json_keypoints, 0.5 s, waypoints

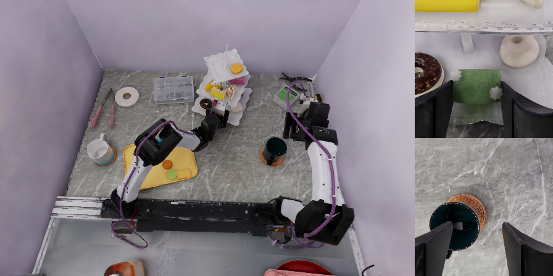R 292 -344 173, 64 -2 -77, -4 -100 -1, 63. L 462 -63 50, 93 -32 -17, -33 -94 -1, 52. Camera -161 -13 972, 46 1 -89, 4 -100 1
{"right": {"points": [215.1, -341.7, 265.3, 294.0, -303.1, 173.6, 290.4, -385.7, 173.1]}, "left": {"points": [349.9, -23.8, 70.2, 449.5, -96.9, 49.0, 473.6, -28.5, 50.0]}}

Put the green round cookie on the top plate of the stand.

{"right": {"points": [215.2, -341.7, 265.4, 294.1, -303.4, 173.8, 290.6, -385.2, 173.2]}, "left": {"points": [350.3, -24.0, 65.9, 448.6, -104.4, 47.0, 477.1, -17.9, 46.9]}}
